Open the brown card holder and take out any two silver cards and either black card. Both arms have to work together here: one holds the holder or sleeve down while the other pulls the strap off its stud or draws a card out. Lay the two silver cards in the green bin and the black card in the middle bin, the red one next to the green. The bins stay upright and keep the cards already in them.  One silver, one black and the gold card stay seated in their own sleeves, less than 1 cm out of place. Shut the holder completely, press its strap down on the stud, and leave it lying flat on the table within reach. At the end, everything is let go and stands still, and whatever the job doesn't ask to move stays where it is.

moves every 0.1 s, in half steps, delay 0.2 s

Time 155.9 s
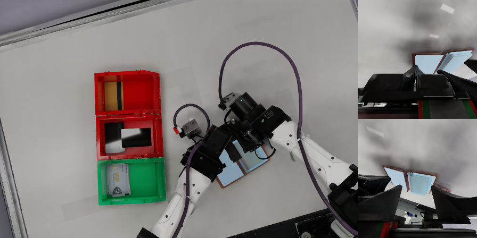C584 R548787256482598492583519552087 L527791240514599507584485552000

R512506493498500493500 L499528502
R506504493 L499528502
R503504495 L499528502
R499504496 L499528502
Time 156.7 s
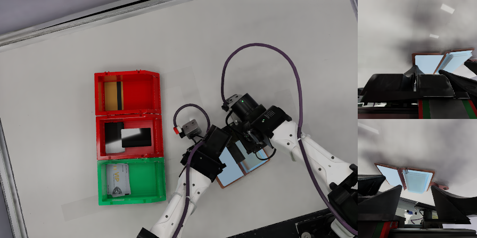C584 R551788255487599491584515551087 L527791240514599507584485552000

L500528500
L500528500
L500528500
L499528502
L500528500
R494500498 L500528500
R489502495499502502500 L499528502
R486502492 L499528502
R484502491 L500528500
R480502490 L500528500
R478502490 L500528500
R478502490 L500528500
R477502492 L499528502
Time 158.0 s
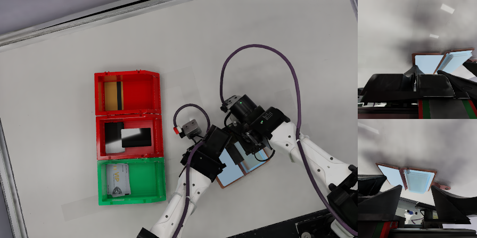C584 R550788254487599491585515551087 L527791240514599507584485552000

R481498495 L499528502
R484494498499504504500 L499528502
R485490500499504504500 L500528500
R485486500498504506500 L500528500
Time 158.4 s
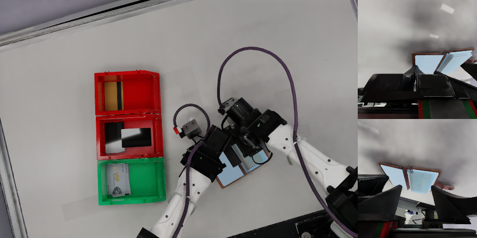C584 R548788253488599491585515551087 L527791240514599507584485552000

R484472500491504516500 L499528502
R484458500484504529500 L499528502
R480452497480502536500 L499528502
R477446494479500540500 L499528502
R473444491484496537500 L500528500
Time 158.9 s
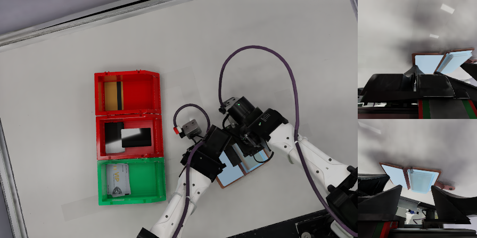C584 R548787253484598488585520549087 L527791240514599507584485552000

R475452491490496530500 L500528500
R477460494494496523500 L499528502
R480466497497496518500 L500528500
R482470497498496514500 L499528502
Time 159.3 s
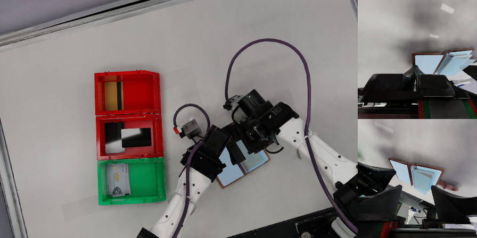C584 R547784252473594481583533545087 L527791240514599507584485552000

R484472500499498512500 L499528502
R484472500499498512500 L499528502
R484474500499498512500 L500528500
R485482500499498510500 L500528500
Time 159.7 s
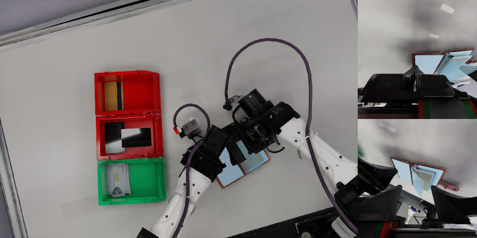C584 R547782252471594479582535546087 L527791240514599507584485552000

R489490503500498506500 L500528500
R493498504 L500528500
R495502505 L499528502
R497506503 L499528502
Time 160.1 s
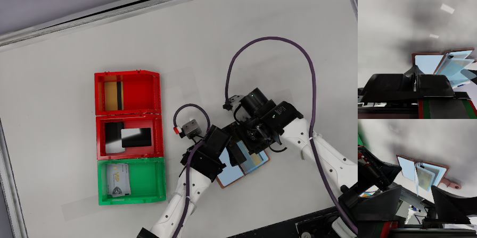C584 R546779251468592478580539546087 L527791240514599507584485552000

R497506503 L500528500
R497506503 L500528500
R497506503 L500528500
R497506503 L500528500
R499506504 L499528502
R499506504 L499528502
R499506504 L500528500
R500502506496502514488 L500528500
R504498509489502526488 L500528500
R499492504482500537481 L500528500
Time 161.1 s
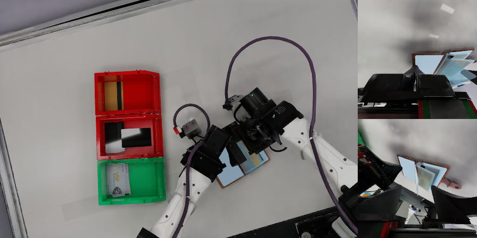C584 R546779251468592478580539546085 L527791240514599507584485552000

R494490492478498544488 L500528500
R490492475476496537484 L496502499502500501500
R487494465472496534491 L492476498503502497500
R474496458474494526486 L484474491510502484500
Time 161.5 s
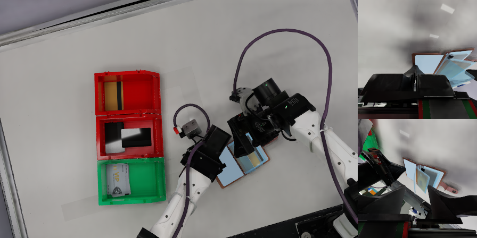C584 R545777256452584476573554541064 L527791240514599507584485552000

R464500451477494523491 L475470485516502473500
R460512448480494513483 L481470487516502471500
R465524445482496504489 L492470500516502473500
R467540446483498493480 L515466523517504476500
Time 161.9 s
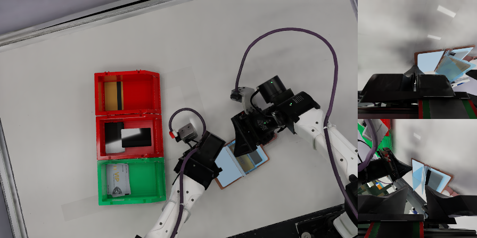C584 R540773254438573470561568540046 L521791235517598509583480553000

R474548451484504490487 L522466525516506479500
R484556460485506488481 L522466525513506483500
R491560464487506488489 L519466522510506484500
R513532481493506479504 L518466519508504486500
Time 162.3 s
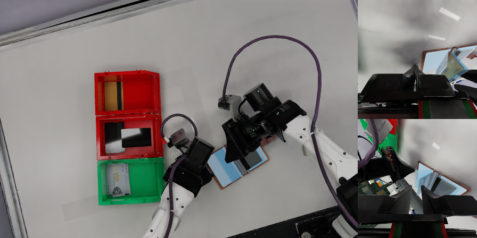C584 R534776249437570467558571541025 L521791235521597512582476552000

R535504495498506470508 L516466517508504486500
R554494506507506458516 L514468516508504488500
R564492515514506448509 L513470514507504489500
R572494517520506443518 L511476511506502493500
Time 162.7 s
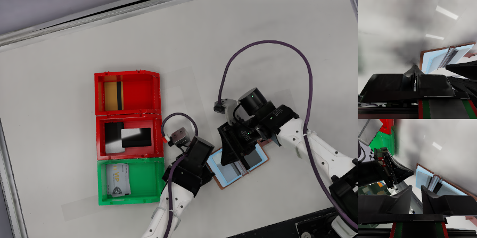C584 R532780248438572467560569540027 L522790236524596513582473551000

R580496520522504442511 L508486508
R582508518523504440519 L506492508
R579516513522502442512 L504496507
R574522510520502448509 L503498505
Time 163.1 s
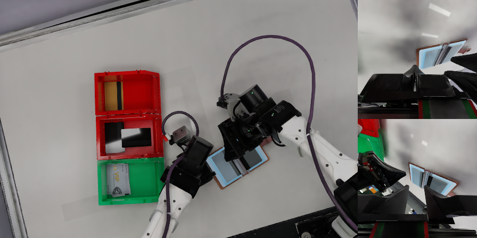C584 R538780253453585477573552544048 L523787237528595515581468549000

R562516502513502458500
R555512503512502462512 L499504498
R552512500510502463512 L499506498
R551512497509502465509 L499506498
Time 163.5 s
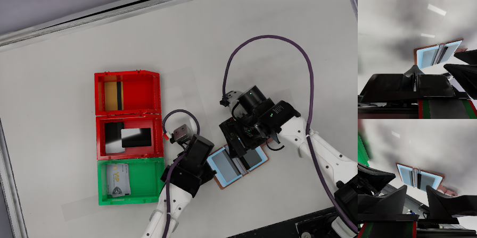C584 R543783256465592484579538548058 L524786238528595516581467549000

R551512497509502465500 L499504498
R551512497509502467500 L499504498
R551514497507502467500 L499504498
R549514495506502469500 L499504498
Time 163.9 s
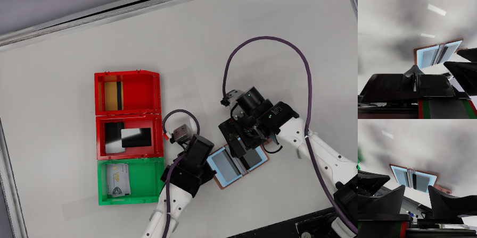C584 R546784257472595489581530550068 L524786238528595516581467549000

R544510491503502472500 L499504498
R541508488501504473500 L497504497
R537508487498504477500 L497504497
R537506485498504477500 L499504498
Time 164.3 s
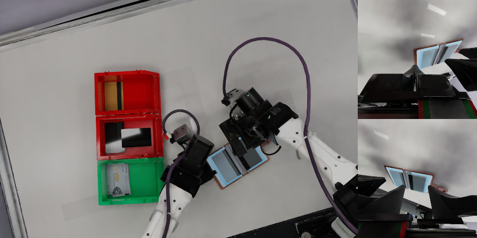C584 R547785259476597492583524551068 L524786238528595516581467549000

R535506485498504479500 L499504498
R533506486497504481500 L499504498
R526504488498502485500 L499504498
R519504491499502489500 L499504498
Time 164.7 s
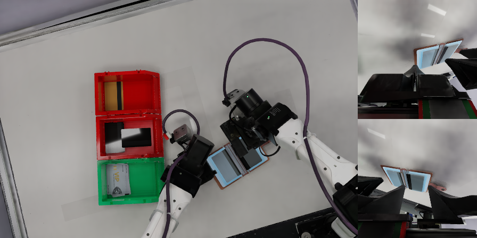C584 R549785258481598493584520551068 L524786238528595516581467549000

R510504492497502495500 L499504498
R503502495 L499504498
R501502496 L499504498
R501502496 L499504498
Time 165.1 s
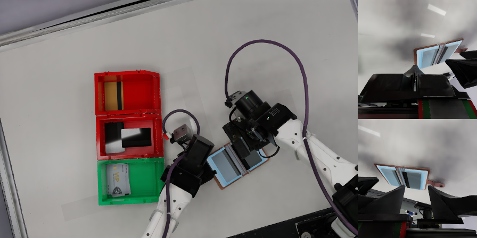C584 R552786257486599493585516550068 L524786238528595516581467549000

L499504498
L499504498
L499504498
R497498503 L499504498
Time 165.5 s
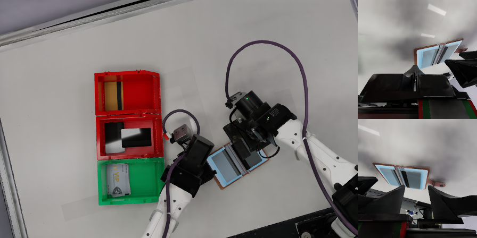C584 R553786257487599492586515549068 L524786238528595516581467549000

R497498503 L499504498
R495498503 L499502498
R496500501
R496500501
R497500503
R497500503
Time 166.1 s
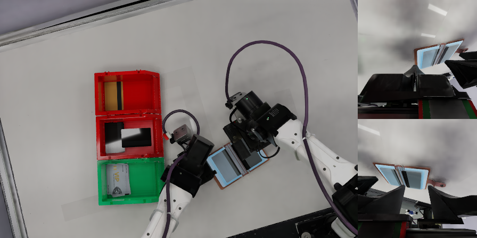C584 R552786256487599491586516549068 L523787238528595516581468549000

hold
R494506500502496501500 L507508504500498500500
R492512498 L512514508
R492514498501494498500 L514516508500496500500
R495514495 L513516512
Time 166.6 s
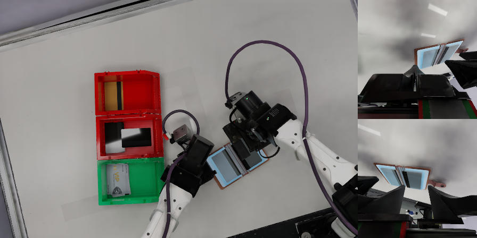C584 R552786257486599492585516549068 L523788237528595515581469550000

R497514495 L515510514507498498500
R499514496 L514506516509500496500
R499514496 L512510516509500496500
R499516496 L511516511507500498500
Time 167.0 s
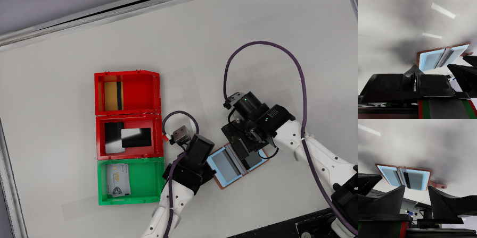C584 R551787257485599492585517550068 L524790237527595513580470552000

R499516496 L509520506
R500516494 L507518504
R502514494 L507516504
R502514494 L507516504
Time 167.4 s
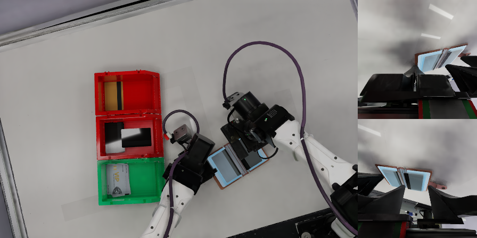C584 R551787257485599493585517551068 L524791238528595515580469552000

R503512495 L507516504
R503512495 L507516504
R503512495 L507516504
R503508497 L507516504
R502504499 L507516504
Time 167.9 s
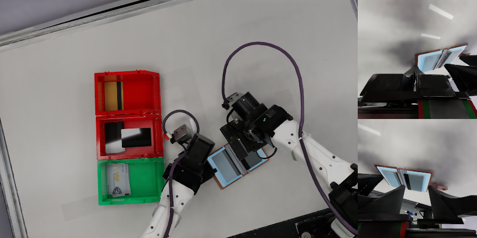C584 R550788256486599491584516551068 L524791238528595515580469552000

L507516504
L507516504
L507516504
L507516504
L507516504
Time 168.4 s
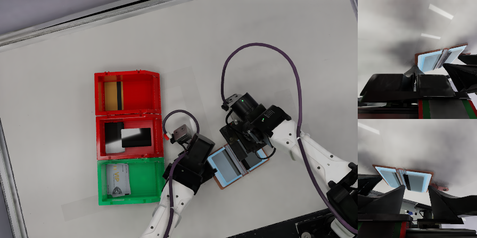C584 R551789256487599491584516551068 L524791238528595515580469552000

R495498497 L507516504
R488498492 L507516504
R484498491 L507516504
R484498491 L507516504
R485498494 L507516504
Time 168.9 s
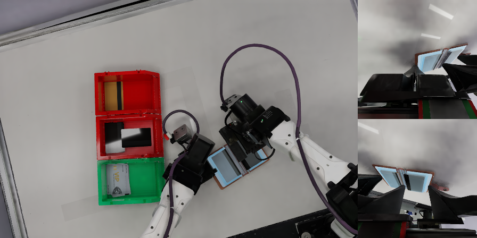C584 R550789255487599491584515552068 L524791238528595515580469552000

R485498496 L507516504
R485494496499504504500 L507516504
R485490496498504508500 L507516504
R484484498495504509500 L507516504
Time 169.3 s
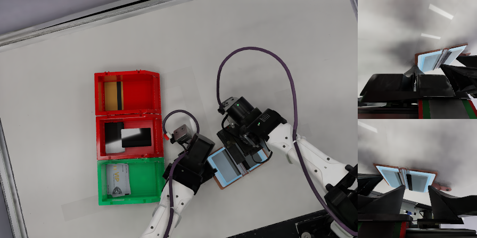C584 R549789254488599492583514554068 L524791238528595515580469552000

R484480498495504511500 L507516504
R483466495487504524500 L507516504
R481454495480504534500 L507516504
R477448492477504539500 L507516504
R475444491476502541500 L507516504
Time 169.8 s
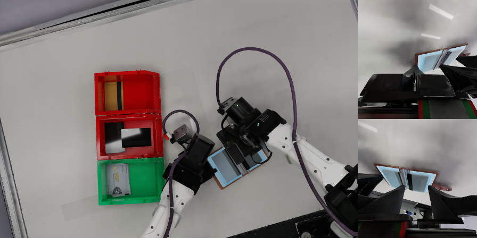C584 R549789254487599491583516553069 L524791238528595515580469552000

R476442489479500538500 L507516504
R476438489481498538500 L507516504
R479442492487498532500 L507516504
R477446492491498527500 L507516504
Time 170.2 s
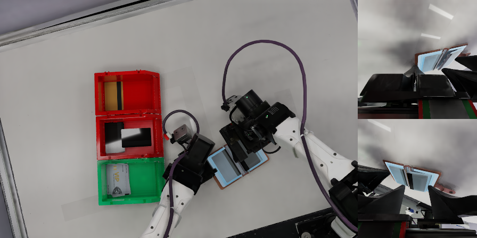C584 R548786253473594480581533549069 L524791238528595515580469552000

R479452492494498521500 L507516504
R481456495497500518500 L507516504
R481456495497500518500 L507516504
R481458495498502516500 L507516504
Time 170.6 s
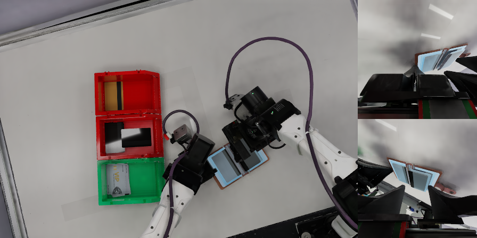C584 R548785253470593478579537548069 L524791238528595515580469552000

R480462497496500515500 L507516504
R484474498497500512500 L507516504
R487488501496500507500 L507516504
R491498502 L507516504
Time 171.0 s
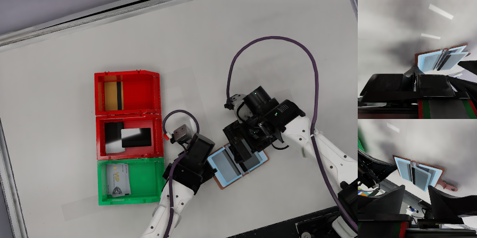C584 R547781252466591478578541548069 L524791238528595515580469552000

R493502502 L507516504
R493504502 L507516504
R495504503 L507516504
R495504503 L507516504
